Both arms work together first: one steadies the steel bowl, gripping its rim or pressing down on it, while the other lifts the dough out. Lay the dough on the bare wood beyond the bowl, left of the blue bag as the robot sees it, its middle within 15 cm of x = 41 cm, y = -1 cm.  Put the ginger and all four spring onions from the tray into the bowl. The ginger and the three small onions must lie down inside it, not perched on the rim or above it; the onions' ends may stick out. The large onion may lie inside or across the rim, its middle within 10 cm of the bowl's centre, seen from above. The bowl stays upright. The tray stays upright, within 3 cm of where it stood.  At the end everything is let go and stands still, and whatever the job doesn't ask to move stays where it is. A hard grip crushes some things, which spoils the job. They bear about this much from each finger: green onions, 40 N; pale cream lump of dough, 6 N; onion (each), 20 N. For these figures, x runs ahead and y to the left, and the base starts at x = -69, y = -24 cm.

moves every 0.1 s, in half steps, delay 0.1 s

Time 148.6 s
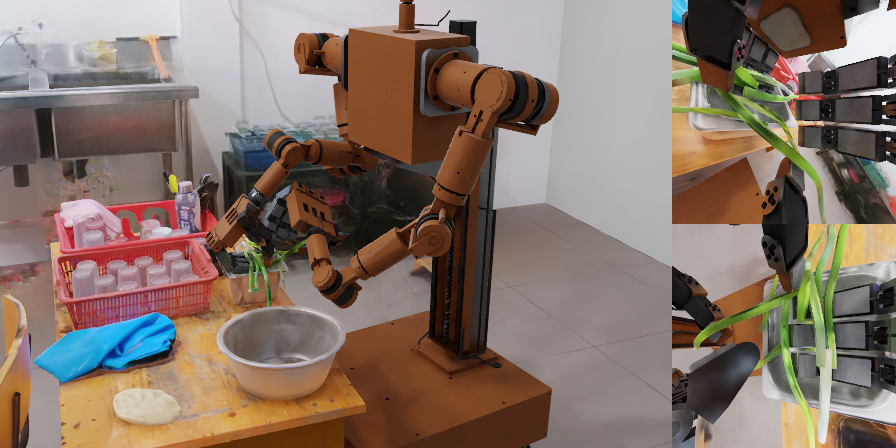C520 R455700725579561502549437440012e522649802 L474695749452587514424451543025e556649669 E500545

L500514500500500500508
L500516500500500500506
L500514500500500500508
L501510503
L499508502
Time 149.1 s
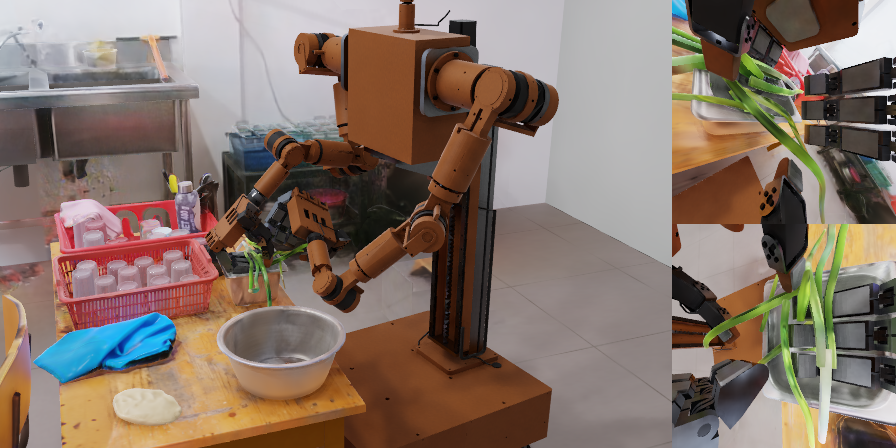C520 R455700725579561502549437440012e522649802 L474699749452587514424452544038e553648669 E500545

L501500498
L505496496
L510494494
L514490492
L515490490
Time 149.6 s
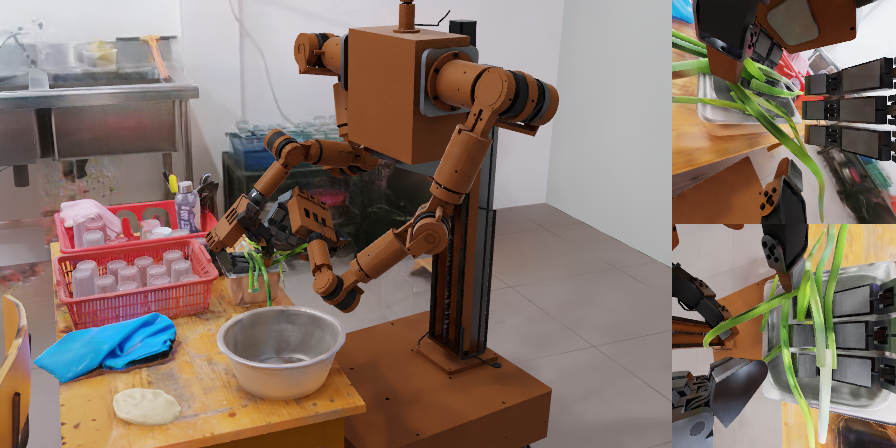C520 R455700725579561502549437440012e522649802 L475697748452587514424451543038e555649668 E500545

L515488490
L514490492
L511492493
L507496495
hold
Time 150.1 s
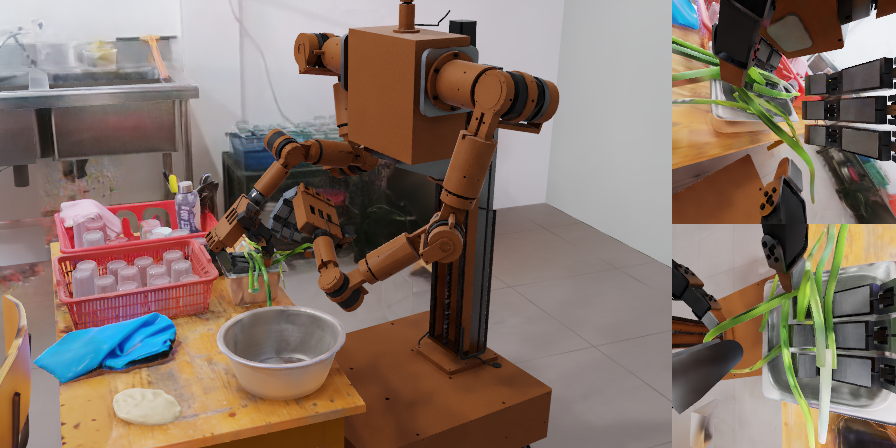C520 R455700725579561502549437440012e522649802 L478694745452587513424451543038e563652666 E500545

Le497500489
Le497500489
hold
hold
hold
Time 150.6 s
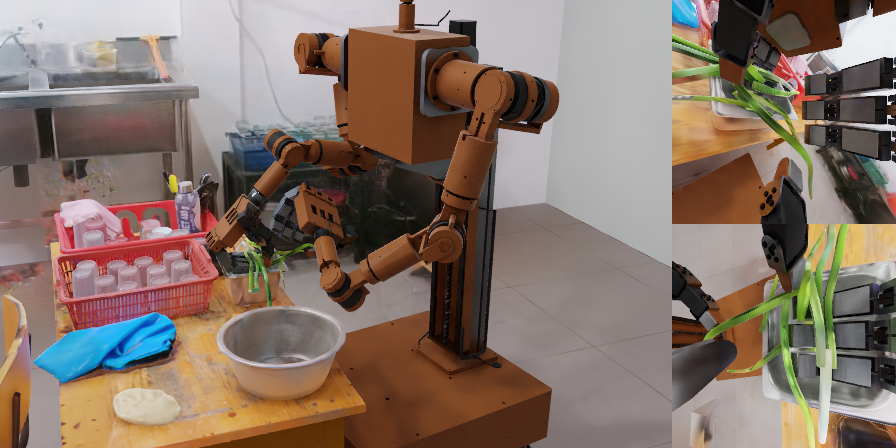C520 R455700725579561502549437440012e522649802 L479694746452587514424451544038e563653665 E500545

hold
hold
hold
hold
L499500495
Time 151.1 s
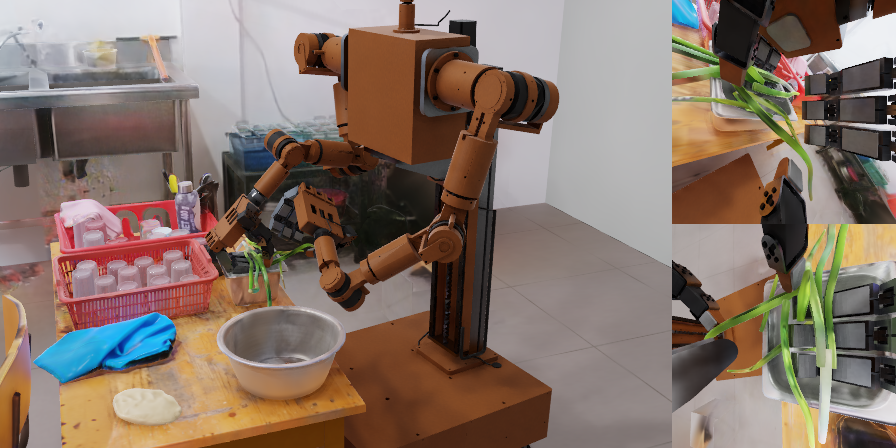C520 R455700725579561502549437440012e522649802 L479694746452587514424451543038e563653664 E500545

L496500491
L493498489500500500493
L492498486500500500493
L493498489500500500496
L495498493500500500495
